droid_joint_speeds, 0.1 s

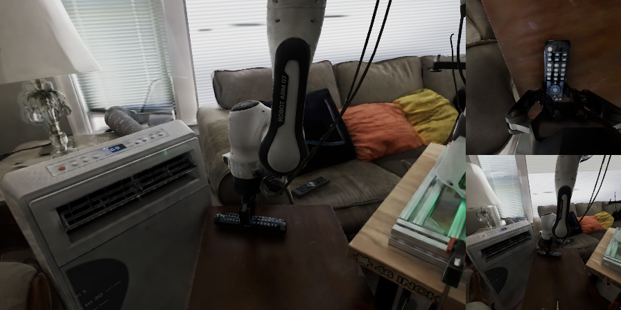R joints 34 50 -1 -125 -3 176 6, 408 271 20, -1 -1 -100, -52 86 0, 50. Camera 2 691 524, 66 -60 -44, -69 -72 -6

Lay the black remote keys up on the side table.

[0.00, -0.09, 0.00, -0.08, 0.00, -0.01, 0.00, 0.89]
